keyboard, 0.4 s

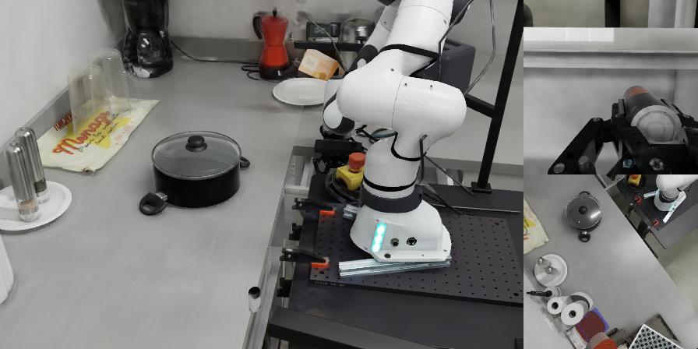R 218 1021 1554, -1 99 -17, -99 2 17, 41. Camera 947, 0 53 85, 100 0 0

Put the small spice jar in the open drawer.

> d6 f28 s1 x40
